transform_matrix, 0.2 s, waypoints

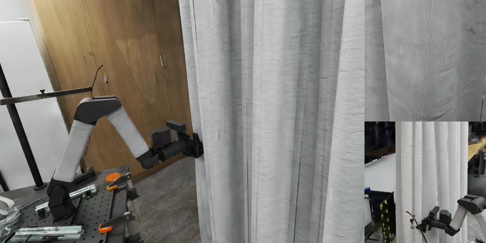R 521 130 90, 90 44 -2, 44 -90 -1, 66. Camera 333 -625 470, 16 94 -32, 97 -21 -15
matrix: 0.021 0.443 0.896 0.521 -0.005 -0.896 0.444 0.130 1.000 -0.014 -0.016 0.090; gripper: 0.066

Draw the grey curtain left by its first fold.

matrix: 0.018 0.437 0.899 0.506 -0.010 -0.899 0.437 0.154 1.000 -0.017 -0.012 0.092; gripper: 0.026
